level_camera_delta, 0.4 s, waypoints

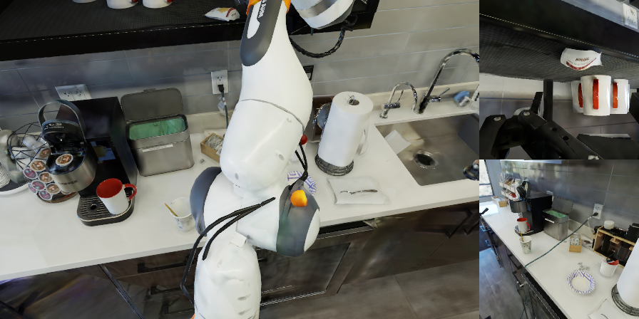R 22 278 822, -59 47 66, -74 0 -67, 87. Camera 1008, -1 73 69, 100 1 0

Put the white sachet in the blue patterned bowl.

R472547524505492506501
